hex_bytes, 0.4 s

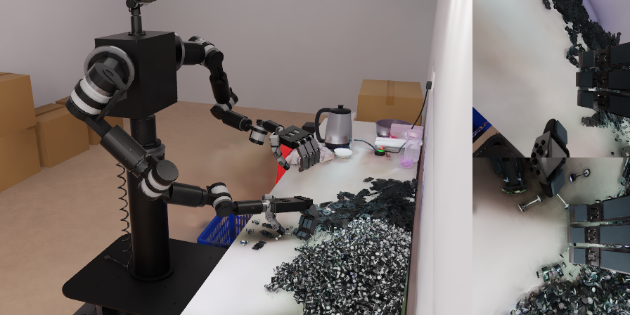R 196 899 1654, 0 99 -16, -96 5 29, 35, tips -109 -67 130, -104 -105 127, -80 -125 131, -57 -144 124. L 248 781 2007, 12 99 7, 93 -9 -36, 46, tips -109 63 133, -110 115 134, -86 134 134, -64 154 126. Camera 907, 0 34 94, 100 0 0

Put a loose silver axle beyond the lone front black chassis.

82F7FB8127F17F5802B2180080080080080080080080080080080080080080080080080080099F800800800800800800800800800800800800
